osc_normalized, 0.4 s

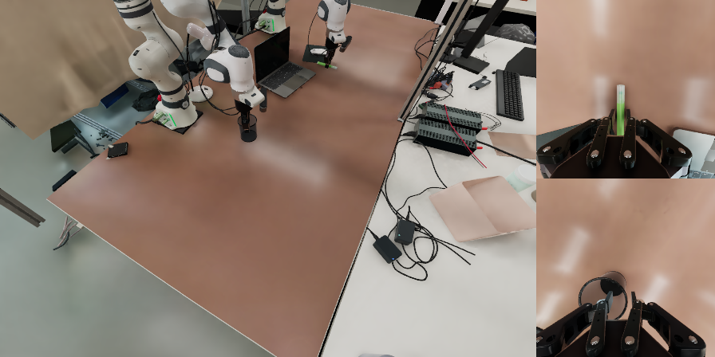R 371 -498 94, 0 0 -100, 49 -87 0, 40. L 488 260 14, 1 1 -100, -3 -100 -1, 26. Camera 849 -1167 878, -28 49 -83, 88 47 -2

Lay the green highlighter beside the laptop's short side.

[0.013, -0.036, -0.009, -0.001, 0.000, 0.000, 0.63, -0.014, -0.019, -0.032, -0.002, -0.003, -0.001, 0.99]
